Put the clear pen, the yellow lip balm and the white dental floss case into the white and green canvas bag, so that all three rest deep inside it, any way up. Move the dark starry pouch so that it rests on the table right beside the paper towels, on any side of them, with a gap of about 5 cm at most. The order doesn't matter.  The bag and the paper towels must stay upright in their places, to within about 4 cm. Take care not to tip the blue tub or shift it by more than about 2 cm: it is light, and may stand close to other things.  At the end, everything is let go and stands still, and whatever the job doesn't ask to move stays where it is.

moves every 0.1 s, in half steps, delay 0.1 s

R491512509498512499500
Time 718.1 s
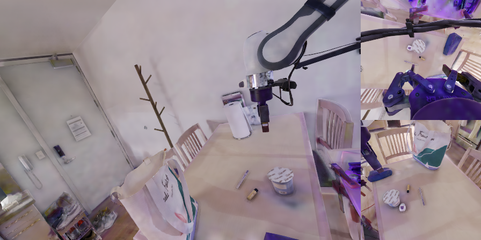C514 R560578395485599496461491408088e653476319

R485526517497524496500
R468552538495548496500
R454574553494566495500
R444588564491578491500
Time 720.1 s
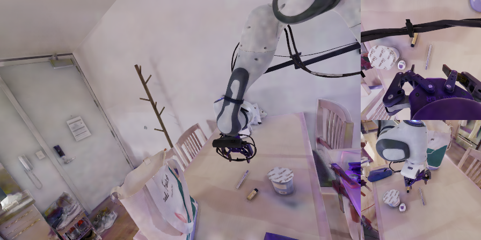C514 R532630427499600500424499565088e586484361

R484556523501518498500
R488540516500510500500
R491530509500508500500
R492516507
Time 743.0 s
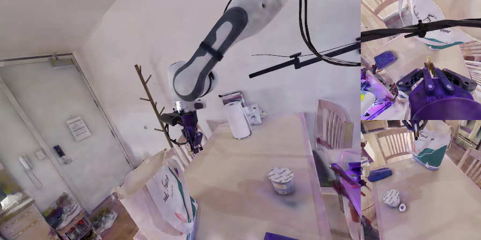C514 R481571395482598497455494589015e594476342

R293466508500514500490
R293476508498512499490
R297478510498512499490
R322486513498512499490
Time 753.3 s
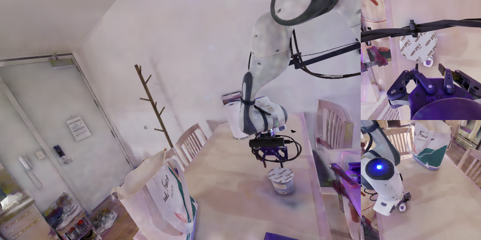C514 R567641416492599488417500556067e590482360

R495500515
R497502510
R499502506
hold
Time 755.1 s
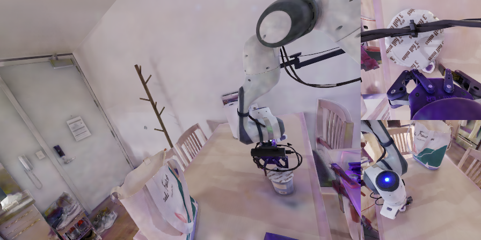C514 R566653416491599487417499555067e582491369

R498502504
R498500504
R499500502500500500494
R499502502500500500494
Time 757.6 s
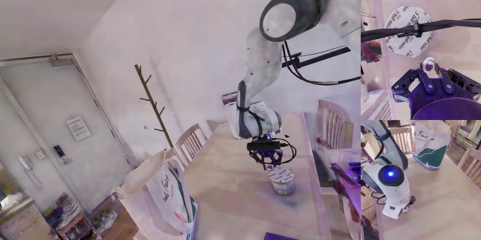C514 R564640424492599490416499555042e588485363

R417304475495522506490
R411314472493524505490
R409324478494524504490
R409330487493524501490
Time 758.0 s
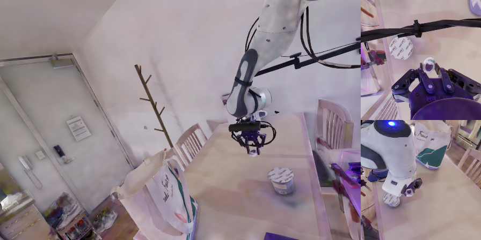C514 R548612424487599491422495562042e602475352

R404338491494524499490
R400344491494524499490
R387358485495524497490
R378370481495524496490
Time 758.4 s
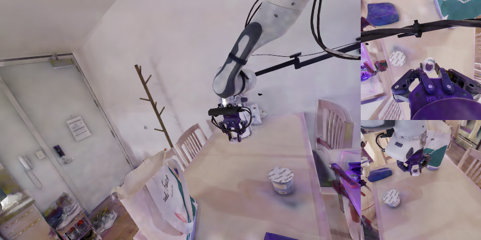C514 R533591424483598491428494569042e609472347

R365390472496524494490
R357406466496524494490
R348430461495524491490
R340448459495524491490
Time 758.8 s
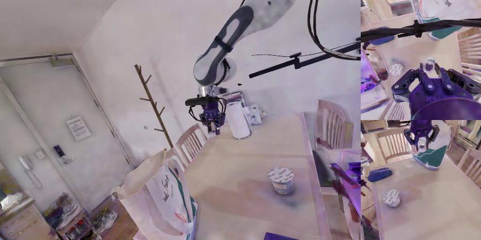C514 R508571419479597492437493577042e605473346

R331468453495524493490
R327482449495526493490
R326488446495526493490
R324490445494524495490
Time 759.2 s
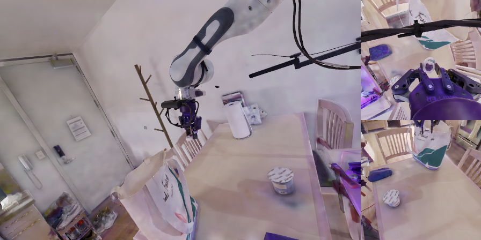C514 R485565412478597493443493582042e594476346

R321488446495524496490
R321486448495524496490
R327486449496524494490
R332486452496524494490
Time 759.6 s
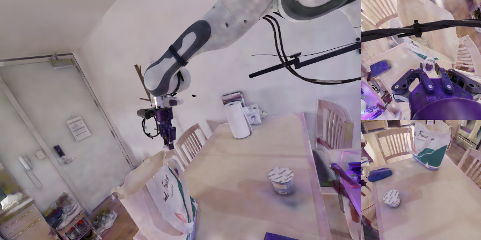C514 R455563401475597493453495588042e576486347

R355490460498520495490
R378494467498518495490
R409496478498514495490
R433496483500512496490
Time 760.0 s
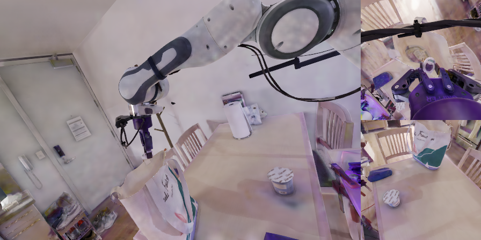C514 R436561395475597493459496591042e563498349

R454496489500510496490
R470496492500510496490
R483496494498508495490
R494496495498508495490
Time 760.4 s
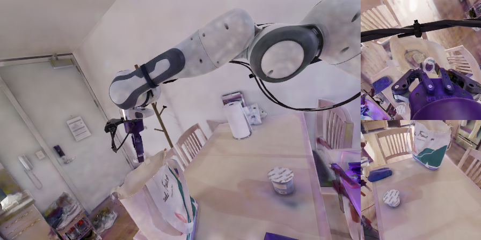C514 R430561394474597494461495592042e557506350

R499498493498506495490
R502498492498506495490
R504498491498506495490
R505498489498506495490
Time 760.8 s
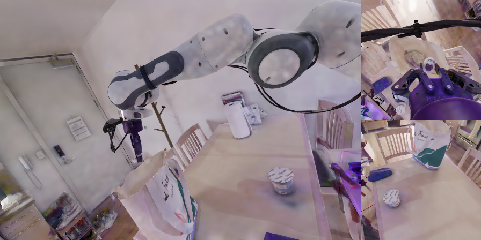C514 R429561395475597494461495592042e556508351

R504500491498506495490
R503500495
hold
hold
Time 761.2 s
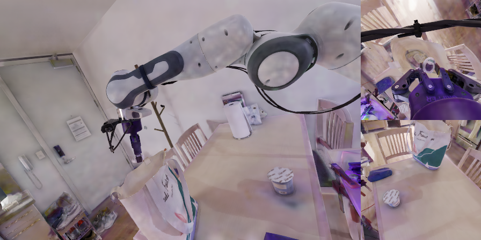C514 R429560393477597493463497593042e555509351

hold
R503500504
R503500504
R503500504
R503500504
R503500504
R503500504
hold
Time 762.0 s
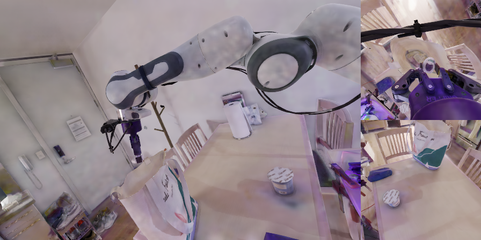C514 R429561393477597494464497593042e555509351

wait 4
R501526503
R501552507504500497490
R498596508
R493632510504500497490
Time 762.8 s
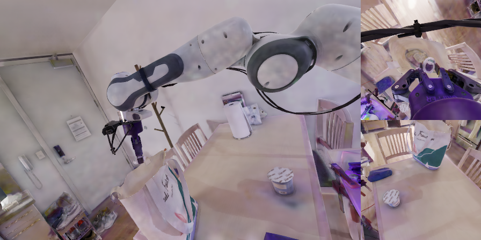C514 R430564394478597494464497593042e554510351

R489654508502498496490
R490660506
R487656505500496500490
R486650502
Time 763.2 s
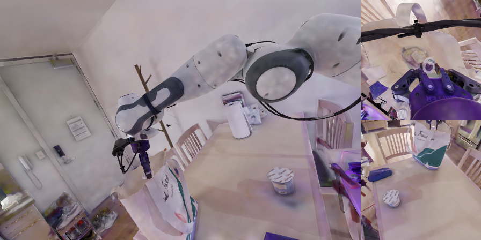C514 R430586396482598496465498594042e552515351

R486626497496496503490
R485606495496496503490
R485576495496496505490
R482554496495496506490
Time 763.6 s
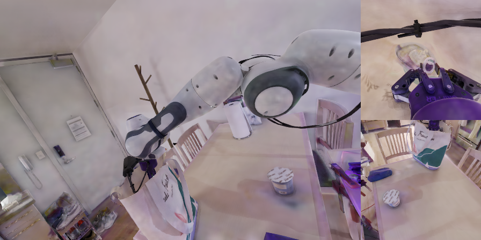C514 R430608397486599497465498593042e548523351

R479534497494496508490
R479522497496498509490
R479512497496498509514
R482506496496498509514
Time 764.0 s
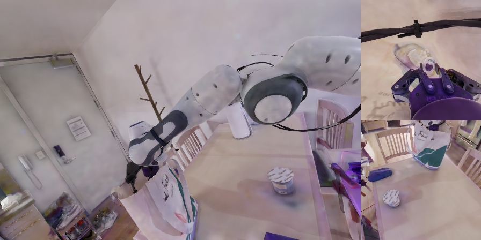C514 R430613397486599497465498593042e547526352

R483502494494498508514
R483502494494498508509
R483502494494498508500
R485502495495496506500
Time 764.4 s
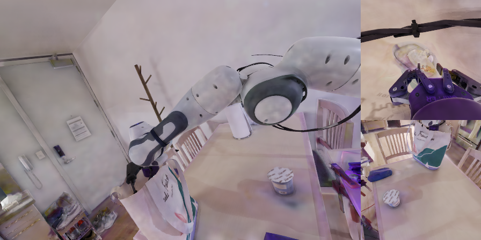C514 R429613397485599496465498594056e547526352

R487502496496496507500
R492502498
R496502500
hold
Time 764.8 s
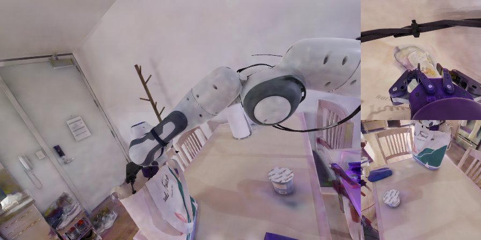C514 R427613397482598494463498593056e547527352

hold
R504474497
R504446495
R510392494502502501500
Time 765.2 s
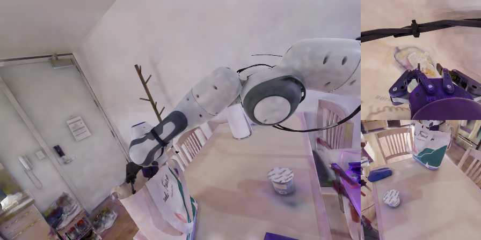C514 R427613397481598494463498593056e547526353

R517346493
R528312489501502498500
R535298488501502498500
R541298489
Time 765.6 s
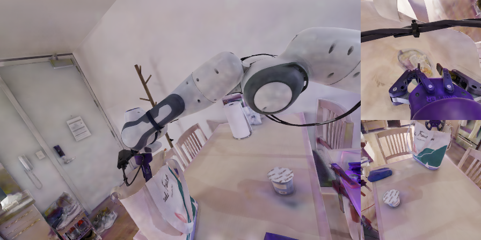C514 R425593396477597494462497592056e550519352

R546306489504504495500
R577360462509500491500
R574420463508500488500
R607460432510496485500
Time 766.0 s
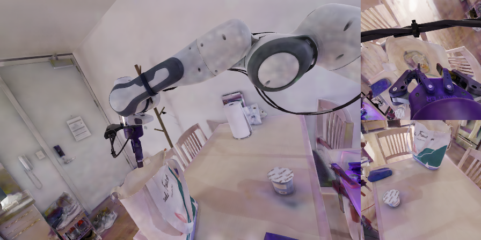C514 R429562392474596495460494591056e557506349

R640496410511490481500
R666512392514484480500
R686536379512480479506
R703564376511478478506
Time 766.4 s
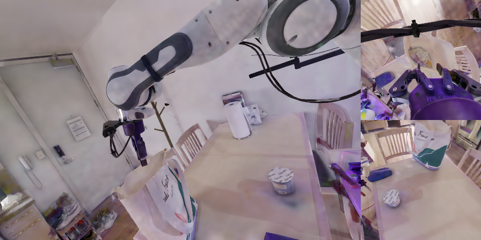C514 R440559378480598500452490587057e568492340

R712602381507480477507
R713628388507482477500
R702636396506484478500
R683624398508484484500
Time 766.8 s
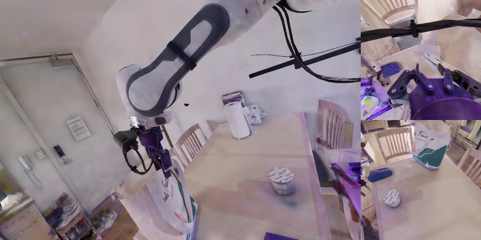C514 R464574361491600502440493580064e583480334

R667610399508484488500
R657604401509484491500
R653602406509484491505
R649602408510482489505
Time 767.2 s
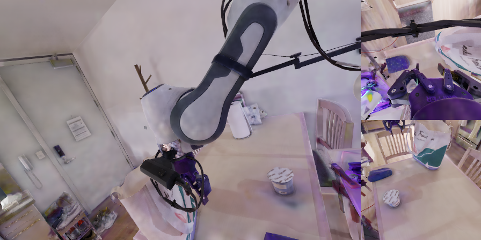C514 R482591347497600504433495574064e591476332

R644602410510482489506
R640602410509482491500
R636600413509482491500
R633600414509482491500
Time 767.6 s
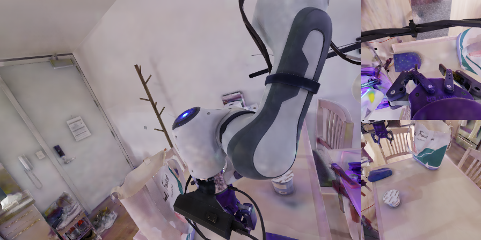C514 R503611329504600509423498564070e594474329

R623600422509484491500
R611604427509484491500
R584600450508488493500
R561594467509492495500
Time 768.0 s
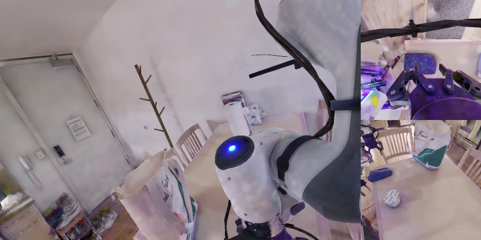C514 R519625317508599511417500556070e593475326

R536576486507498499500
R519560498
R507540504
R504528506
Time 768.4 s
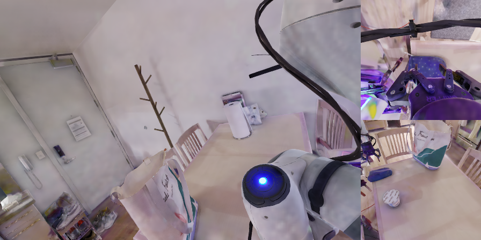C514 R525637313510599513416501554070e585479321

R502514505
R499506506
R499500506
R497498505
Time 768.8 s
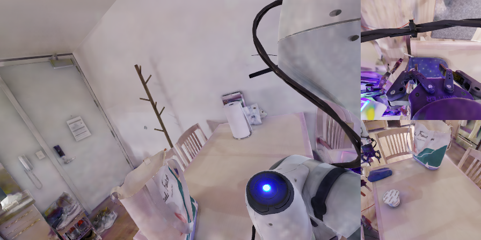C514 R525639313510599513416501554070e583480321

R499498506
R499498506
R499498506
R500498504
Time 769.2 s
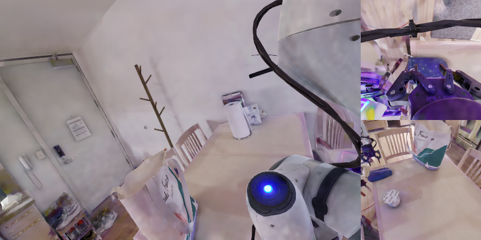C514 R525639313509599514416500554070e583480321

R500498504
hold
hold
hold
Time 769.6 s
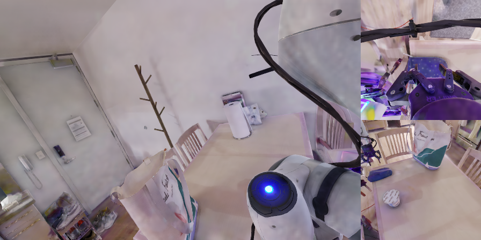C514 R525639314509598515416499555070e583480320

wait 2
R499516502498494499500
R496534503498490499500
R496552503498490499500
R496566505499492497500
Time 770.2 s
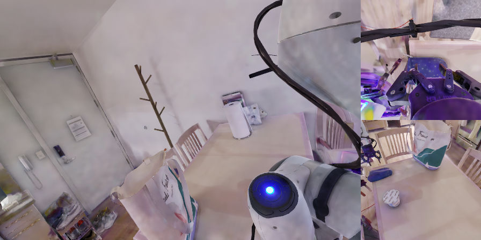C514 R525641314508599515416499554070e581482320

R496566505501494498500
R493562505
R492548503
R491538500e469528472
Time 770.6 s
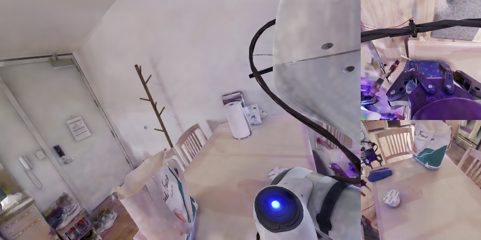C514 R526649315509598515415499552070e576486317

R491524500e480520477
R492516498
R495510497
R495508497
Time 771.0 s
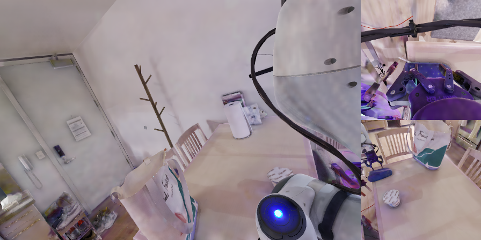C514 R525652315508598516415499552070e573488315

R496506500
R496506500
R498506499
R498506499
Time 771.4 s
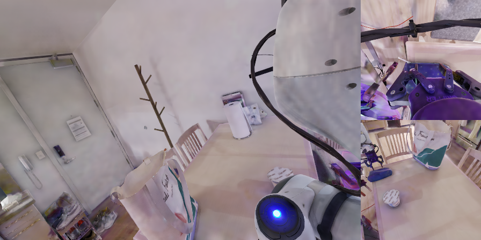C514 R525652315508598516414499552070e573488314

R500504500
hold
hold
hold
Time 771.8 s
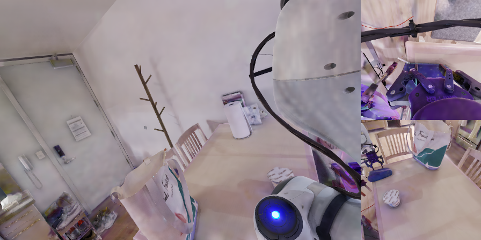C514 R524653315509598516414499551070e572489314

hold
R504498506
R506498514500504500500
R513498524500500500500
R519498529498496499500
R531498537498480499500
R542498543498466499500
R550496553500452500500
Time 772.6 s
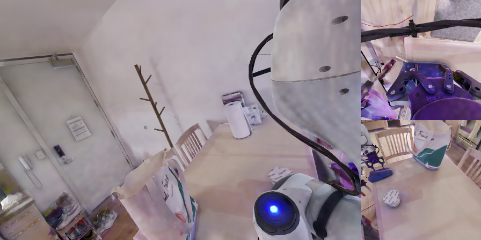C514 R526653319507598516411499545070e572488315

R556492559500442500500
R555490565499438497500
R555488565499436497500
R547488568499436497500e512488512
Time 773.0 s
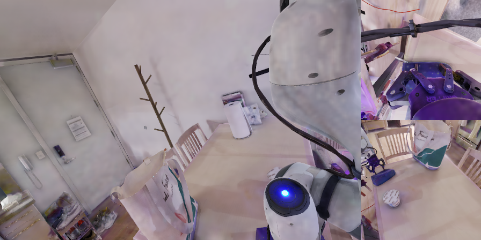C514 R531654329502598518401499516070e573488317

R540488568498438499500
R531490569498442499500
R522494569499446497500
R512496571499454497500
